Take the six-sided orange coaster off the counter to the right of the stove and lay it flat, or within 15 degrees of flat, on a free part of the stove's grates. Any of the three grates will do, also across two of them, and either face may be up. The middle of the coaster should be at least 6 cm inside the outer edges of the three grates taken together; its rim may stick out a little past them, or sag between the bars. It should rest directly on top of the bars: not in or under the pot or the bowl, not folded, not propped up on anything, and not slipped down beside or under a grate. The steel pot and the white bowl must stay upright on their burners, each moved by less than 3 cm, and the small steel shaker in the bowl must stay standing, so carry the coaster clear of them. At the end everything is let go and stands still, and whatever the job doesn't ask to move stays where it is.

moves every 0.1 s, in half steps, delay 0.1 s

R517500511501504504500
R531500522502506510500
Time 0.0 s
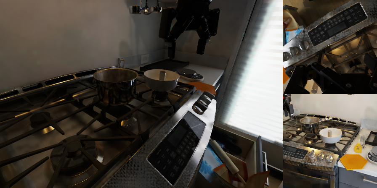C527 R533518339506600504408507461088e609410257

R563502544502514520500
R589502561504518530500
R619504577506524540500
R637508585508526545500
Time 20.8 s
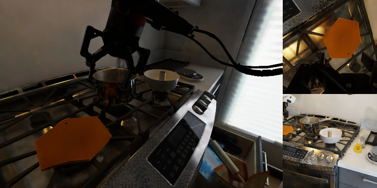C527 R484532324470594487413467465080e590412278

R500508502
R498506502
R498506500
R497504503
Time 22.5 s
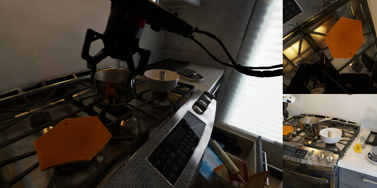C527 R484534325471595488411469465080e590412278

hold
hold
hold
hold
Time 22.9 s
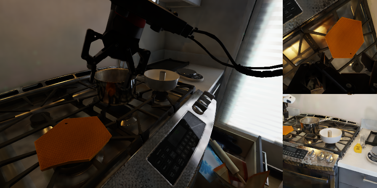C527 R484534325471595488411469465080e590412279

hold
hold
hold
hold
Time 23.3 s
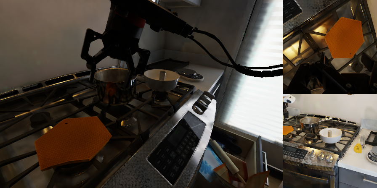C527 R484533325471595488412469465080e590412279

hold
hold
hold
hold
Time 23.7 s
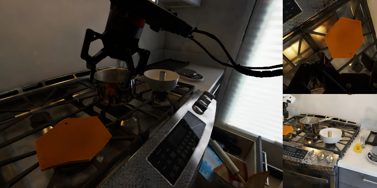C527 R484534325471595488412469465080e590412279

done
